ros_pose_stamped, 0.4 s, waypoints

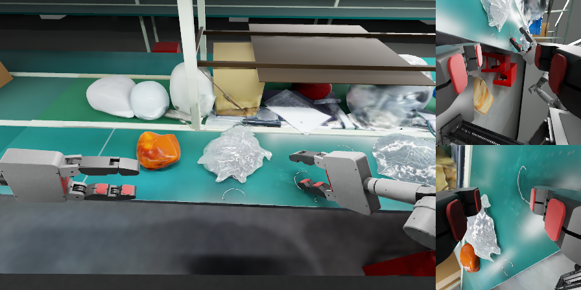R 644 -330 59, 67 28 -69, -60 -34 -72, 105. L 494 262 207, 19 -92 -33, 1 -33 94, 106. Base. Head 0 46. Camera 137 1 741, 69 0 -72, 1 -100 0
right_pose: {position: {x: 0.6444, y: -0.3296, z: 0.0585}, orientation: {x: -0.787, y: 0.476, z: -0.231, w: 0.318}}
right_gripper: {position: 0.1053}
left_pose: {position: {x: 0.4940, y: 0.2624, z: 0.2073}, orientation: {x: 0.813, y: 0.060, z: 0.076, w: 0.574}}
left_gripper: {position: 0.1060}
base: {forward: 0.0000, left: 0.0000, turn_left: 0.000}
head: {pan: 0.000, tilt: 0.799}

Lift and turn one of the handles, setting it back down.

right_pose: {position: {x: 0.6389, y: -0.3216, z: 0.0598}, orientation: {x: -0.766, y: 0.507, z: -0.242, w: 0.313}}
right_gripper: {position: 0.1059}
left_pose: {position: {x: 0.4940, y: 0.2623, z: 0.2073}, orientation: {x: 0.813, y: 0.060, z: 0.076, w: 0.575}}
base: {forward: -0.0001, left: 0.0000, turn_left: 0.000}
